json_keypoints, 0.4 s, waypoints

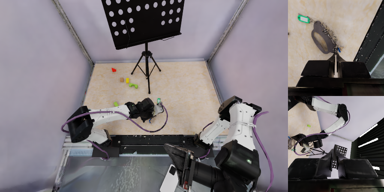R -75 -47 411, 32 93 -20, -18 26 95, 9. L 156 15 66, 16 -50 -85, -96 -28 -2, 2. Camera -111 19 860, 48 3 -87, 0 -100 -4
{"right": {"points": [-113.3, -157.7, 434.7, -72.3, -50.4, 396.9, -77.5, -42.7, 424.7]}, "left": {"points": [137.3, 75.3, 168.4, 145.8, 12.3, 66.1, 166.8, 18.3, 66.5]}}

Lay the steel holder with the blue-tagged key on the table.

{"right": {"points": [-113.9, -157.7, 434.8, -72.2, -50.6, 397.3, -77.2, -42.9, 424.7]}, "left": {"points": [144.7, 85.9, 149.8, 150.1, 26.7, 45.1, 169.4, 32.0, 45.0]}}
